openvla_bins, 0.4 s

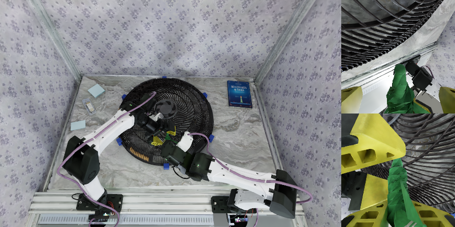R -12 140 831, -37 -26 89, 70 55 45, 18. L -17 110 861, 69 55 47, 73 -55 -42, 76. Camera 968, 2 -51 -86

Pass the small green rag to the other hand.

128 128 128 128 128 128 0 128 128 128 128 128 128 197
